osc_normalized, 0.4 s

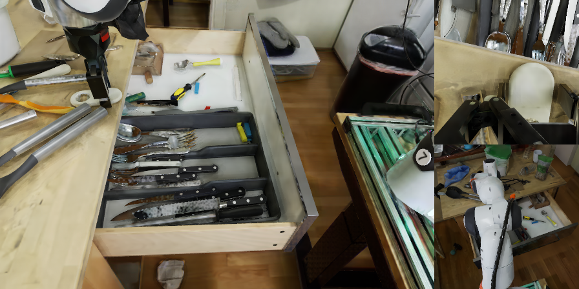R 715 -120 227, 0 0 -100, -28 96 0, 63. Camera 496 359 630, -4 -66 -75, -100 -1 6

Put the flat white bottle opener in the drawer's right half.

[0.002, -0.005, -0.001, -0.006, 0.001, 0.003, 0.50]
